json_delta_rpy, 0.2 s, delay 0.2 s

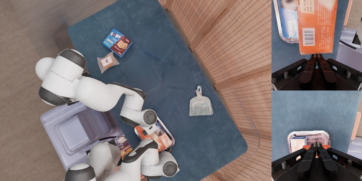R 316 -347 113, 1 0 -100, -97 -24 -1, 1. L 262 -109 110, -18 -3 -98, -95 -24 18, 2. Camera 272 -45 1383, 4 9 -99, 92 -39 0

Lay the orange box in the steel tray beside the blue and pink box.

{"right": {"position": {"x": 0.3, "y": 0.6, "z": -1.5}, "grip": 0.00}, "left": {"position": {"x": -0.6, "y": 0.5, "z": -1.1}, "grip": 0.00}}
